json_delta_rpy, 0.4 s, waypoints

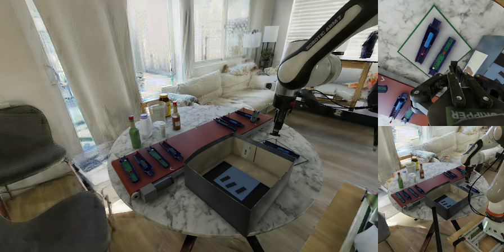R 404 -152 141, 2 1 -100, -45 89 0, 13. Camera 118 510 510, 71 -53 -46, -60 -80 -3

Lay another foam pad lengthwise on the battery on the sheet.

{"arm": {"position": {"x": -17.0, "y": -82.9, "z": -91.8}, "rotation": {"roll": -0.5, "pitch": 0.9, "yaw": -25.1}, "grip": 0.00}}
